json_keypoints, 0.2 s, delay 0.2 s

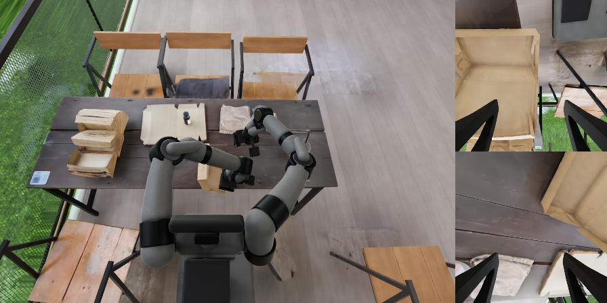R 474 -134 174, 2 24 -97, -32 92 22, 68. L 275 -45 187, 10 28 -95, -99 14 -6, 69. Camera -126 -35 1210, 47 -2 -88, -1 -100 2
{"right": {"points": [471.0, -161.8, 290.3, 487.7, -174.4, 164.1, 459.9, -92.7, 183.2]}, "left": {"points": [263.2, -78.9, 301.8, 231.0, -38.9, 184.6, 319.2, -51.2, 190.1]}}

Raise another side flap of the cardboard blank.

{"done": true}
